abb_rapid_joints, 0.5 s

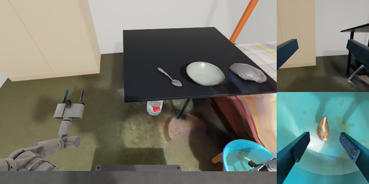R joints -92 37 69 -48 74 50 -56, 224 -686 327, 0 2 -100, 44 -90 -2, 59. L joints -111 -93 114 -12 -26 -71 9, 645 425 624, 97 0 24, 0 -100 0, 94. Torso joints 18. Base. Camera 62 -1 1282, 66 0 -75, 0 -100 0
T_ROB_R: MoveAbsJ [-92.3,37.3,68.8,-47.9,73.8,50.1,-56.0], vmax, fine, tool0;
T_ROB_R: g_MoveTo 58.7;
T_ROB_L: MoveAbsJ [-111.2,-93.1,114.0,-12.4,-25.6,-71.3,8.6], vmax, fine, tool0;
T_ROB_L: g_MoveTo 94.0;
Set_torso [17.5];
Set_base [0.0,0.0,0.0];

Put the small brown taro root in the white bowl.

T_ROB_R: MoveAbsJ [-87.3,43.4,70.0,-35.6,71.5,47.8,-63.3], vmax, fine, tool0;
T_ROB_R: g_MoveTo 57.8;
